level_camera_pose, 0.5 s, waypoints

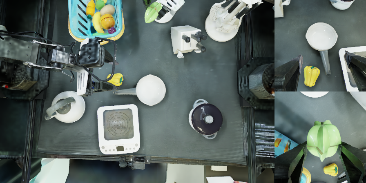R 55 565 328, -8 100 -2, 72 4 -69, 43. L -65 524 103, 77 64 -9, 0 -13 -99, 70. Camera 706, 0 99 10, 100 0 0
R514641332492600498572504431043 L484631276577564491500487401070

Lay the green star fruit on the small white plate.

R524660352491600499568506427032 L497635271533594494506492401070
